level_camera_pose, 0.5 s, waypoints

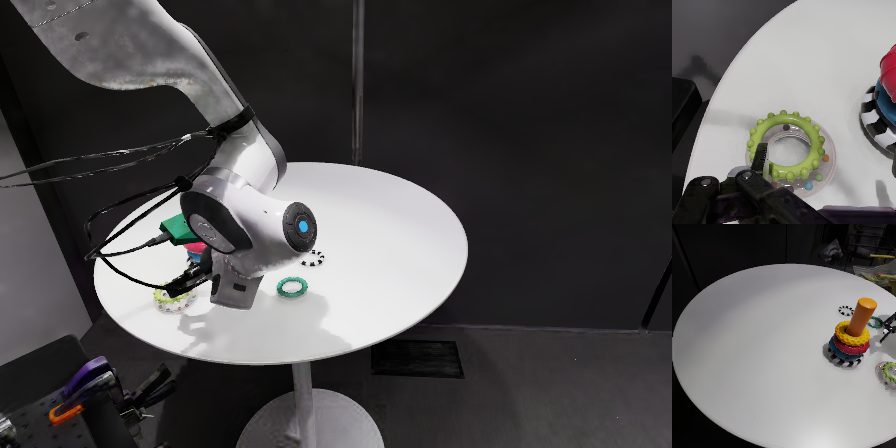R -284 459 609, -69 57 45, 56 1 83, 88. Camera 518, -1 50 87, 100 1 0
R429615402431557545556501583088

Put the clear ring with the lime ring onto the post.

R425616396432557546557501582088
